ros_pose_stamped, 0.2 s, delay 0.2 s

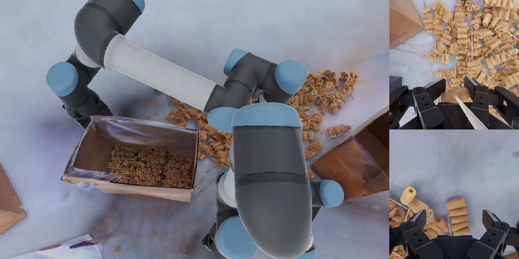R 253 -459 75, -7 28 -96, -100 -2 7, 85. L 326 -236 312, -4 8 -100, 99 11 -4, 34. Camera -98 -337 1107, 31 28 -91, 67 -74 0
right_pose: {position: {x: 0.2525, y: -0.4587, z: 0.0752}, orientation: {x: -0.701, y: 0.698, z: 0.127, w: 0.076}}
right_gripper: {position: 0.0846}
left_pose: {position: {x: 0.3260, y: -0.2356, z: 0.3119}, orientation: {x: -0.667, y: -0.744, z: -0.015, w: 0.043}}
left_gripper: {position: 0.0337}

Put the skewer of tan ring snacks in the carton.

right_pose: {position: {x: 0.2495, y: -0.4595, z: 0.0733}, orientation: {x: -0.702, y: 0.698, z: 0.124, w: 0.073}}
right_gripper: {position: 0.0848}
left_pose: {position: {x: 0.3260, y: -0.2357, z: 0.3119}, orientation: {x: -0.667, y: -0.744, z: -0.015, w: 0.043}}
left_gripper: {position: 0.0339}
